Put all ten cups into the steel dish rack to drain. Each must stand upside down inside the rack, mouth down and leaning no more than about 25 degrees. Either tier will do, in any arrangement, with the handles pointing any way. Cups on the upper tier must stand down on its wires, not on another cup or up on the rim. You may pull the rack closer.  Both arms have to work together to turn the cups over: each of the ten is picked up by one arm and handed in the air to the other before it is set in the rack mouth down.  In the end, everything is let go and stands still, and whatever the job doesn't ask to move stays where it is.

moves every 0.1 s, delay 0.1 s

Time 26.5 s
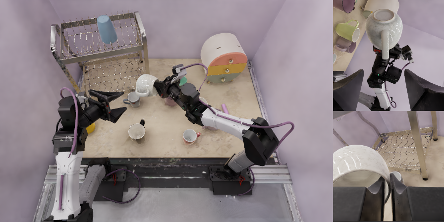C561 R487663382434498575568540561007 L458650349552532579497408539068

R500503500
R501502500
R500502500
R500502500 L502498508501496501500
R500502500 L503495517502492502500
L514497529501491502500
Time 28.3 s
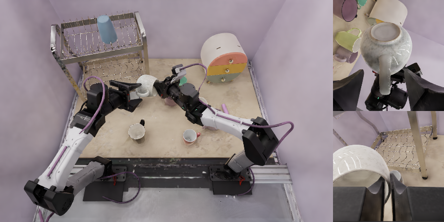C561 R487664382434499575568540561007 L472658365548539579501410544068

L499499503
hold
hold
hold
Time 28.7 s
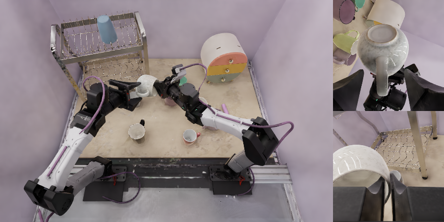C561 R487664382434499575568540561007 L472657366547538580500410543068

hold
L500501500499501500460
L500501500499501500460
L500500499499501500460
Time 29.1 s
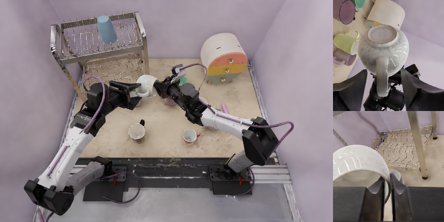C561 R487664382434499575568540561007 L472658366547539580500410543029

L500499499500500500470
L499499499500500500475
L499499500500500500484
L499498499500500500484
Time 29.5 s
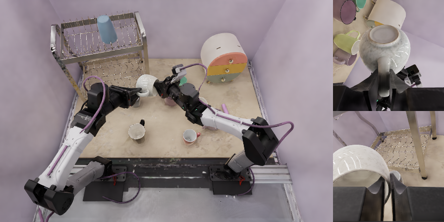C561 R488664382434499575569540560007 L472658366547539579501410544016

L500498499500500500484
R499500499500500500530 L500498499
R499500499500500500530
R506502494499499499527 L500498499501501500490
R514512489497499497500 L502491499504502499490
R531514478496499495500 L496493503507503503490
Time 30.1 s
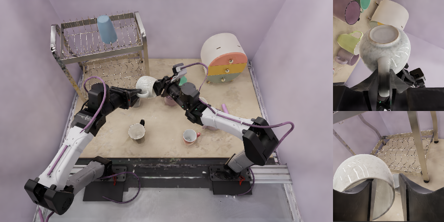C561 R487661382434495575567541562036 L472660366546542578501411547016

R546517467495498493500 L489494507510504506490
R553523467493496487500 L477497517516502516490
R552534471490493481500 L469499525522501524490
R547556478484487469500 L467502530528500533490
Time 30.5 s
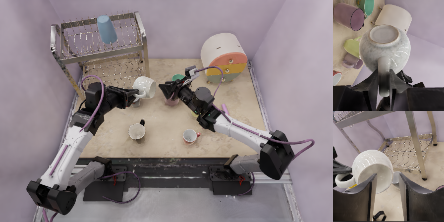C561 R501651373432490573564540566036 L465663368541544580512411543016

R544578480479482458500 L467501533532500539490
R544588482476479450500 L469496534535499542490
R546583478475476447500 L469490536537498543490
R546576476476474447500 L470485539540497543490
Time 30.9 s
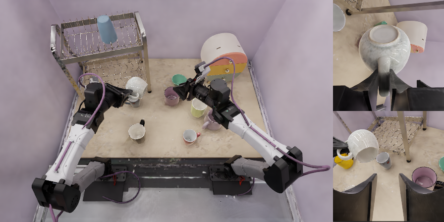C561 R515658373426518565567524570036 L457671374528542587547416526016

R548578476475474447500 L470481541541496543490
R549581476473474447500 L472480545542495542490
R551579474473474447500 L473477548544494541490
R551574476475475449500 L477477551543494537490
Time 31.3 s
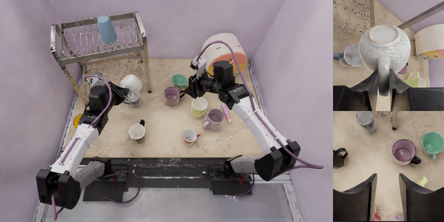C561 R526668376432556548560504580036 L451679384516529594578438506016

R552569476476476451500 L481476552542494534490
R549571478478479455500 L485473555540494528490
R546573480479482459500 L488470557540494524490
R536567479482487470500 L492471559536495519490
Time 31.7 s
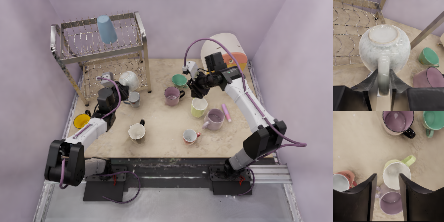C561 R533680378448579532545494589036 L448690397511518598593462496016

R527556480485492479500 L494475559533495516490
R520540476486495486500 L496476563528496514490
R516531474486496489500 L497472570527497513490
R514526475487497491500 L496471571522499512490
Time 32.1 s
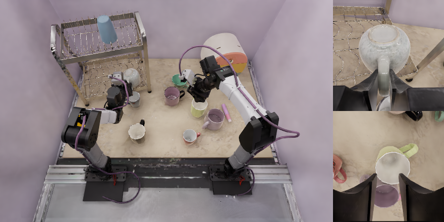C561 R538690378460588525539491592036 L449704416509511599598483493016

R514525475487497492500 L494475569517500511490
R514525475486498492500 L492471561514500509490
R513525475486498492500 L492470554511500507490
R513525474486498492500 L494472545508501506490
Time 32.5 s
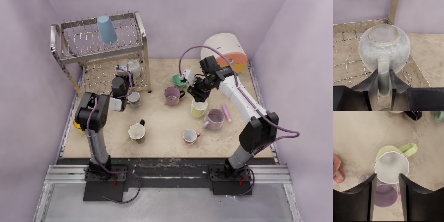C561 R538690378460588525538491592036 L447707435508507599599493492016

R513525474486498492500 L495473540506501505490
R513523475487498493500 L495472536506501504490
R510517479489499494500 L494472534505501504490
R507509484492499496500 L493471532505501504490
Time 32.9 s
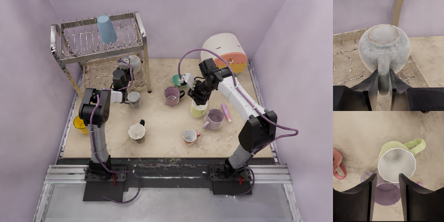C561 R541695375464592518536496593036 L446707445509511599600497491016

R504503489495500498500 L493471531505501503490
R503501493497500499500 L492472528505501503490
R501499497 L493472525506500502490
L494473517507500501490
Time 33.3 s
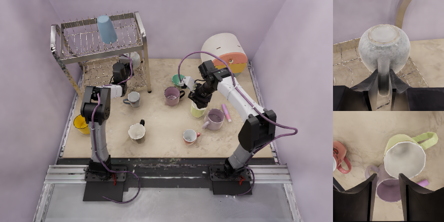C561 R542696372466593513536500593036 L445707452510514598599499490016

L495473512508500501490
R499498502 L496473509508500500490
R499498502 L496473508508500500490
R499498502 L496473508508500500490
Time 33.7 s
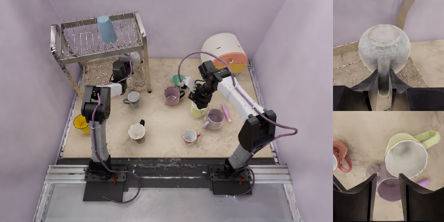C561 R542696371466593513536500593036 L445707453510515598599500490016

R499498502 L496473508508500500490
R499498502 L496474508508500500490
R499499502 L497476507508499500490
R499499501 L498480505507499500490
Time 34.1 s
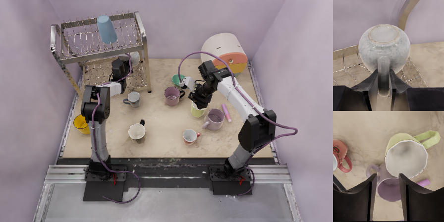C561 R542696371466593513536500593036 L444704454510513599599500490016

R498498501 L500486502506500500490
R499499501 L500489501504500500490
R499499502 L500491501503500500490
R499499502 L501495500
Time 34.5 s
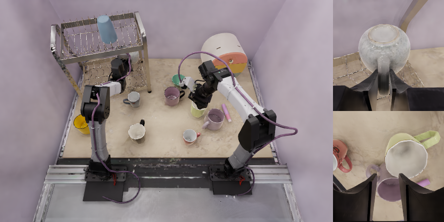C561 R542696371466593513536500593036 L444701455510509599599501490016

R499498501 L500496500
R499499501 L500497500
L500498499
L500498499
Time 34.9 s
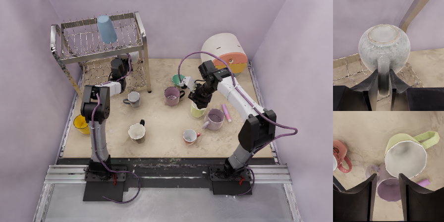C561 R542696372466593513536500593036 L444701455510508599599501490016

hold
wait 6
R496504504502501501500 L500500500503500500490
R493509508504503502500 L499502501506500500490
R492518508504503502500 L499509501505500500490
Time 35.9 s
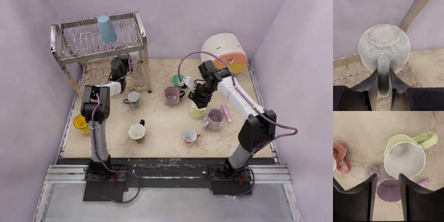C561 R541697373465593515536498593036 L444700455510506599599501490016

R493524505503504501500 L499520500503500500490
R493525504502503501500 L499536499
R494525505503504501500 L499549498495500501490
R496526505503503501500 L499552496492500501490
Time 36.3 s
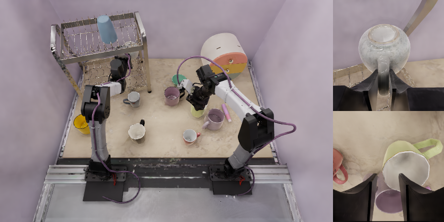C561 R539705374465592516538498593036 L444697456510498599599501490016

R497529503502503500500 L499547495491500501490
R499528501501502499500 L499536496492500501490
R500526500500502499500 L499529497494500501490
R502520498498502498500 L499528497494500501528
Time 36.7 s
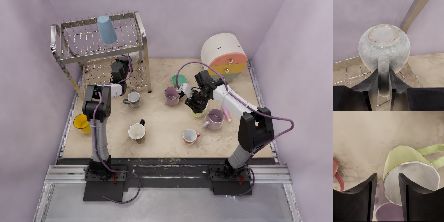C561 R539712373464592517538498592036 L444702456510501599599502490016

R503515496497502497500 L499528497494500501528
R503510496497502497500 L499527497495500501526
R503510496497502497500 L499535496491500501500
R503510496497502497464 L498537489490500501500
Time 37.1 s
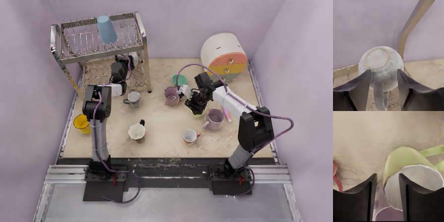C561 R539713373464592517539498592036 L444697456510493599599502490043

R503510496497502497464 L497538481490500501500
R503510496497502497476 L496540470489500501500
R504511496497501497495 L495536462488500501500
R504509496497501497494 L495525455489500498500
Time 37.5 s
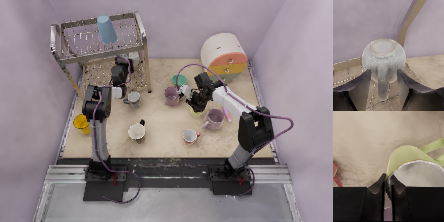C561 R539714373464592517539498592006 L444703450510496599599502490043

R504507496497501497494 L495517452490499495500
R505499493496501497494 L495514446487499487500
R506491491495501496494 L496516442484498479500
R507474490494501497494 L496514437481497472500
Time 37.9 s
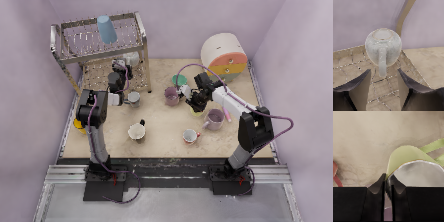C561 R539713373465592517539498592006 L443698436510497599599495490043

R506458490495501497494 L496513434480496468500
R499447496499501502494 L496516432477496466500
R492444503503502506494 L495522432474495465500
R478444504503505517494 L495528429471494462500
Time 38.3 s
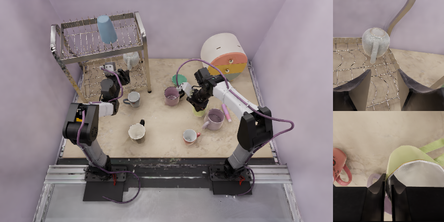C561 R539704371467593513541502591006 L442685417509496600593466490043

R466443502502508527494 L495534425467493460500
R452434501502510539494 L498534419465493457500
R443423502504512547494 L500533415463493454500
R439409507507514553494 L505525415464494453540
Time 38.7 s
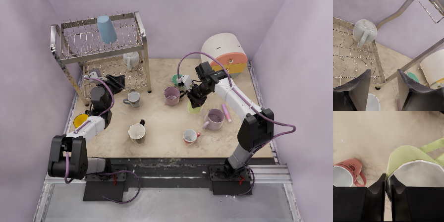C561 R530695370449585513548516586006 L442672394507500600574433495043

R438401509510514556494 L509522419465495452540
R440401506509513558494 L519521427466498454534
R441400504509512558494 L527518435467500455507
R442398501510512559494 L541507447471505458500
